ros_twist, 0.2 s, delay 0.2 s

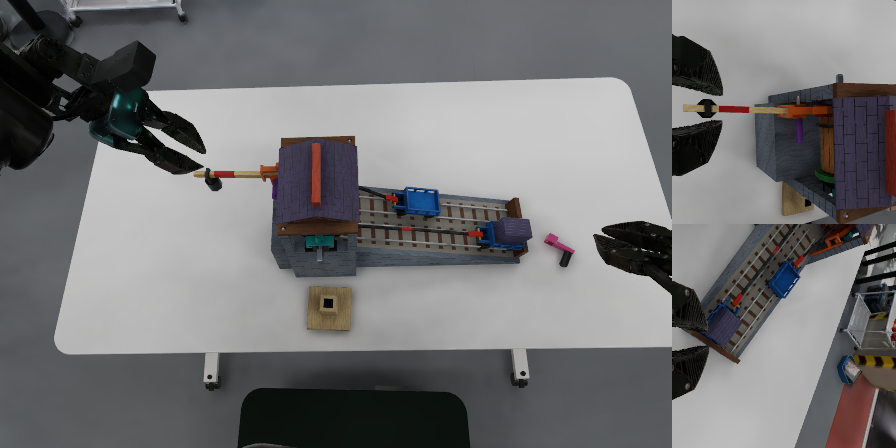R 395 -368 223, 60 43 -67, 58 -82 0, 14. L 535 251 215, -1 -53 -84, -100 2 -1, 25. Camera 146 -4 860, 39 4 -92, 2 -100 -4

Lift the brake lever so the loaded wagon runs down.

finished: true
